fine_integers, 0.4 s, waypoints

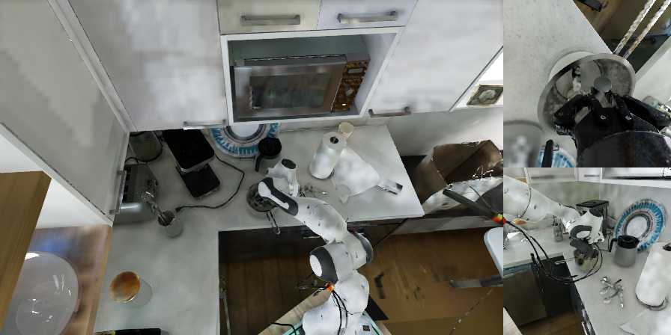R 643 -62 70, 9 38 -92, -19 91 35, 32. Camera 115 309 1439, 45 -28 -85, -53 -85 0
64292,-6165,6983,-2624,29486,5649,3178

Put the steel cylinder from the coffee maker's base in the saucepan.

63546,-6079,5020,-3010,29450,5496,23
